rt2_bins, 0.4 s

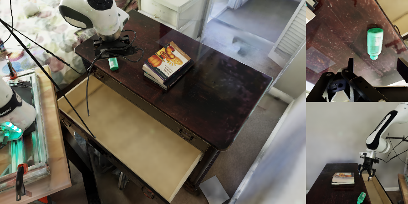R 439 146 135, 9 39 -92, -98 18 -2, 71. Camera 331 -572 771, 21 52 -83, 93 -38 0

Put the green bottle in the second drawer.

0 126 140 126 127 129 137 47
